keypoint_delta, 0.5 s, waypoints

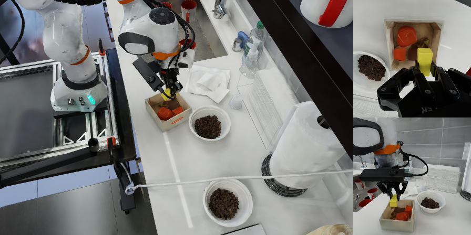R -20 844 674, 5 100 2, -54 1 84, 29. Camera 942, 0 84 55, 100 0 0

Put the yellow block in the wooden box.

R501546499484501526515501478
